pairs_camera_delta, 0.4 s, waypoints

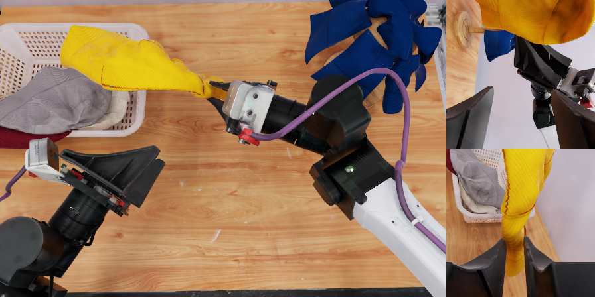R -15 -88 569, -92 -35 19, 30 -92 -24, 20. L -105 15 536, 51 -80 30, 4 -33 -94, 65. Camera 823, 0 -28 -96

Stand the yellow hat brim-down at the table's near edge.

R: position x=+25 y=-3 z=-7 rotation rx=-37.3 ry=-8.1 rz=+5.6 grip=-20 | L: position x=+30 y=-23 z=+18 rotation rx=+1.8 ry=+0.5 rz=-4.1 grip=+1
